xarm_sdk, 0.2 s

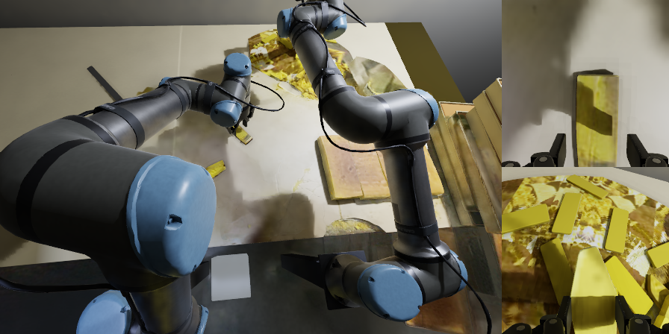R 992 -299 125, 41 1 -91, 24 -97 10, 42. L 576 1 42, -1 0 -100, 63 -78 0, 57. Camera 130 20 765, 36 -7 -93, -8 -100 4
right.set_servo_cartesian([991.6, -299.2, 125.5, 173.8, -23.3, 16.5])
right.set_gripper_position(403)
left.set_servo_cartesian([576.0, 0.7, 42.2, -179.8, 0.3, 39.1])
left.set_gripper_position(550)

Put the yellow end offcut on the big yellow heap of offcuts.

right.set_servo_cartesian([991.7, -299.1, 126.7, 173.8, -23.4, 16.6])
right.set_gripper_position(622)
left.set_servo_cartesian([578.0, 0.4, 28.0, -179.8, 0.3, 39.1])
left.set_gripper_position(545)
